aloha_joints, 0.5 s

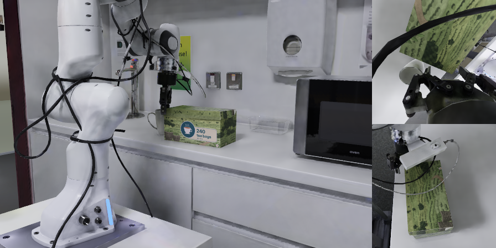R joints 13 -1 5 -124 2 118 -108, 483 159 101, -10 0 -100, -83 -56 8, 88. Camera -584 -825 321, 76 63 -18, 64 -77 0
[0.220, -0.015, 0.086, -2.158, 0.041, 2.054, -1.884, 1.00]

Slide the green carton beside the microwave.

[0.178, 0.160, 0.060, -1.945, 0.032, 2.041, -1.723, 1.00]
